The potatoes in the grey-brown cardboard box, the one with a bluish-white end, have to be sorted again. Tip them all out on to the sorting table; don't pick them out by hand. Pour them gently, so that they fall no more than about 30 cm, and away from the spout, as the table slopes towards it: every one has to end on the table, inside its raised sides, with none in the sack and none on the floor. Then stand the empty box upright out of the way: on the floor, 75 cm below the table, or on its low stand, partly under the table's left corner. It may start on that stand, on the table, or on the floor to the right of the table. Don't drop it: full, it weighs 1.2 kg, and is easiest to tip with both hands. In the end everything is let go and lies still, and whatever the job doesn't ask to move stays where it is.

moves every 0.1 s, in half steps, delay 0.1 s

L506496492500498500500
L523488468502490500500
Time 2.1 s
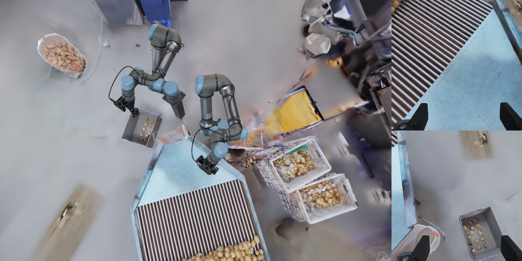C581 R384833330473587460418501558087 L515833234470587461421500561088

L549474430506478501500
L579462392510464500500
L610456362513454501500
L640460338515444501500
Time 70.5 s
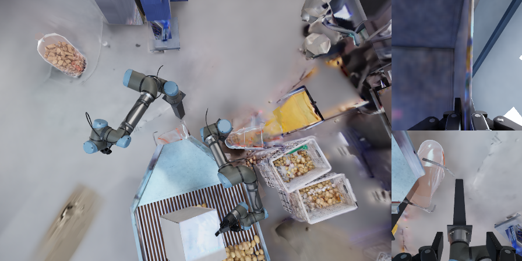C581 R377837296525591534418501558057 L534841128428449453553416512009

hold
L502492500498498511492
L502484500497498521492
L502478500494500528492
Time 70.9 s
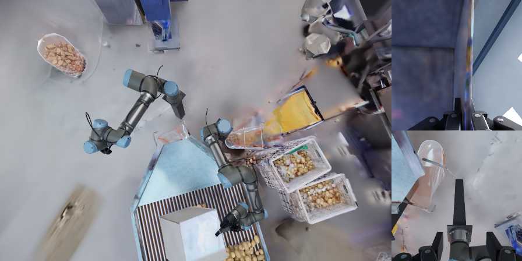C581 R377837296525591534418501558057 L535840128432444453557419513009

L500478500494502528492
L500478500495500522492
L498476500496500517492
L498474500498498507492
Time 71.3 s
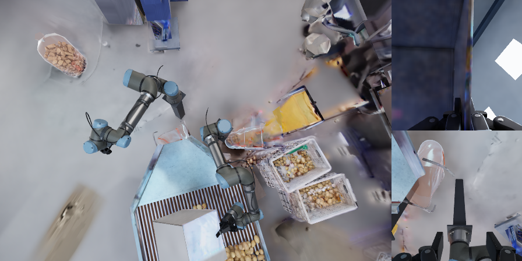C581 R377837296525591534418501558057 L535836128441433455568429515009

L498470500
L498466500
L499460502500498500492
L498458500501494494492
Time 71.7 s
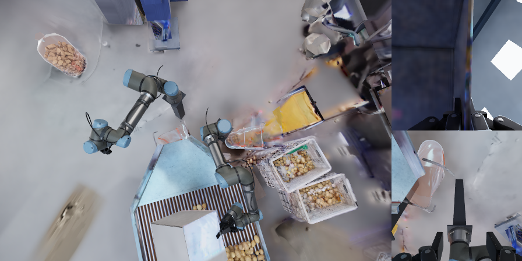C581 R377837296525591534418501558057 L535831128442433455569430516009

L498454500502492489492
L501454512505492476492
L504452524509492469492
L506452532511492460492
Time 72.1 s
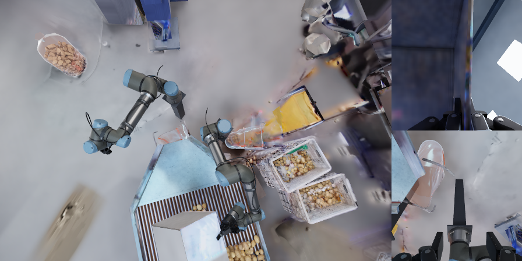C581 R377837296525591534418501558057 L535823129436441450559421517009

L504454532513492460492
L506454532512490458492
L506456534514490457492
L506456532514490457492
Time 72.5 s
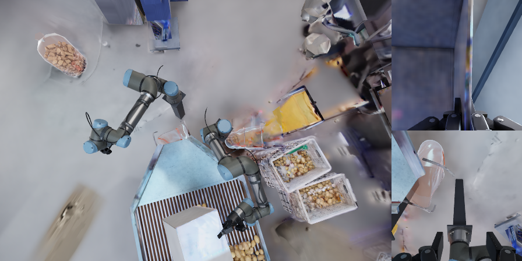C581 R377837296525591534418501558057 L536815135427464442536408512009

L506458534515490459492
L506458532515488459492
L506458534515488459492
L505460528514490466492
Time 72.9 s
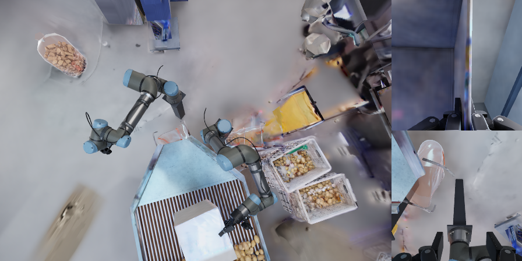C581 R377837296525591534418501558057 L538808140426489434512401504008

L502474524512494472492
L502474524510494473493
L500484518507496480493
L502474526510494475493
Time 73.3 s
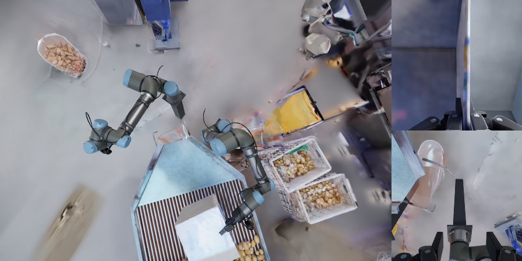C581 R377837296525591534418501558057 L539803144428506430494400497007

L505474528515494470493
L505464536519492460493
L506462534519492460494
L504460534520494462494
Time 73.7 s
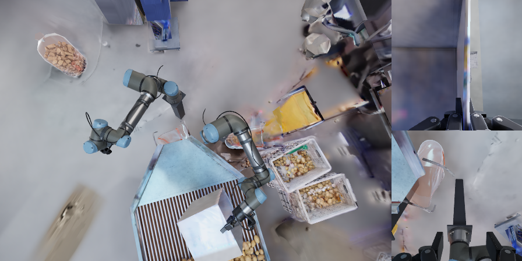C581 R377837296525591534418501558057 L540799148436529429475405484007

L504462534520496462494
L502464534522496462494
L504464534522496462494
L505464536522498462494
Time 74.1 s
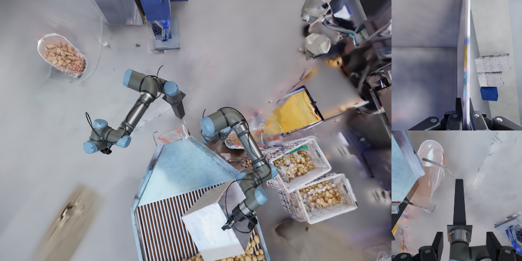C581 R377837296525591534418501558057 L542793154448553433454416470007

L505464536520500464494
L504468534522500464494
L506470532522500464494
L506470532522502462494
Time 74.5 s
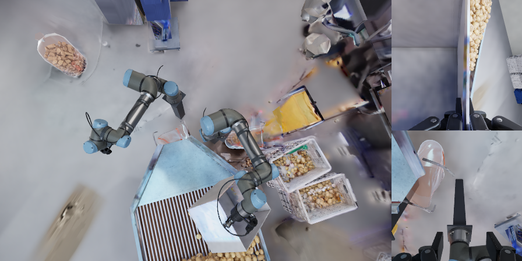C581 R377837296525591534418501558057 L543787160463572442437434459007

L506470532522502464494
L501480520515502478494
L500492508506500490494
hold
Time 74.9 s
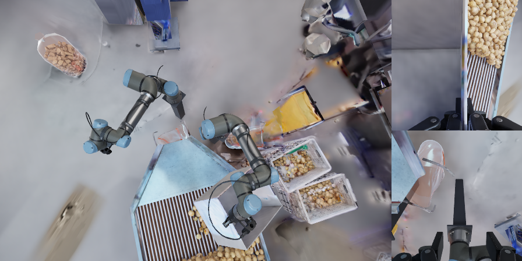C581 R377837296525591534418501558057 L544784164475583450427450453007

hold
L496496501
L496496501
L496496501
